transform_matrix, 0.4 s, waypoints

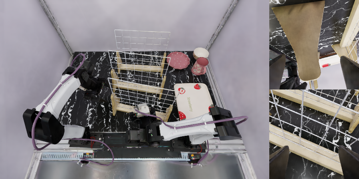R 131 -27 163, 95 16 -25, 20 -97 15, 73. L 230 186 161, 13 -27 -95, 96 -21 19, 84. Camera -142 -5 854, 51 3 -86, 4 -100 -1
right matrix: 0.218 0.203 0.955 0.131 0.194 -0.968 0.161 -0.027 0.957 0.150 -0.250 0.163; gripper: 0.073
left matrix: 0.253 0.958 0.134 0.230 0.940 -0.211 -0.266 0.186 -0.227 0.194 -0.954 0.161; gripper: 0.084

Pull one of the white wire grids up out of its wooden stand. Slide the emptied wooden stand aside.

right matrix: 0.165 0.159 0.973 0.137 0.045 -0.987 0.153 -0.019 0.985 0.019 -0.170 0.185; gripper: 0.074
left matrix: 0.247 0.962 0.115 0.225 0.938 -0.207 -0.279 0.183 -0.245 0.177 -0.953 0.166; gripper: 0.083
